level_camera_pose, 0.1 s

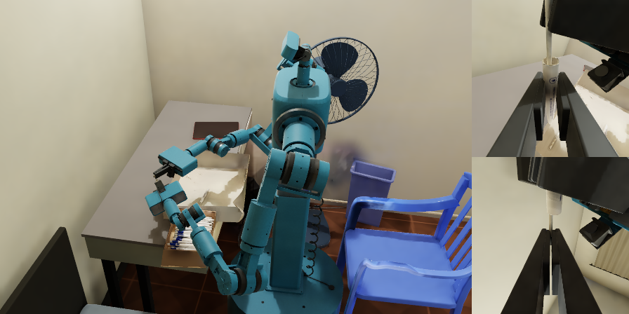R -309 1061 1431, -65 3 -76, 76 6 -65, 1. L -306 1113 1432, -37 14 92, 88 -27 39, 9. Camera 1290, 0 56 83, 100 0 0
R423765608435503424576506435001 L424778608463514592588473539009

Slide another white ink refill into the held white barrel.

R423765608435503424576506435000 L424778608463514592588473539000
